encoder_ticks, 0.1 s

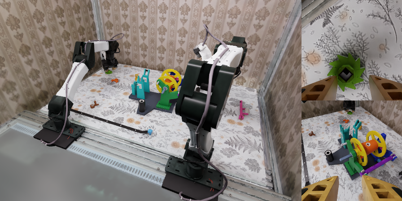R joints -10 65 62 -55 -59 -54, 266 -204 274, 42 79 -45, 89 -46 1, 27. L joints 6 153 141 -53 -18 -41, 590 432 31, 33 36 -87, 78 -63 4, 39. Camera -405 -304 598, 76 31 -58, 38 -92 0
1937,2790,2757,1427,1377,1431,27,2116,3793,3648,1441,1838,1584,39

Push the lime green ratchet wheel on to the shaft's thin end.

1937,2790,2757,1427,1377,1431,28,2117,3803,3667,1414,1810,1566,39
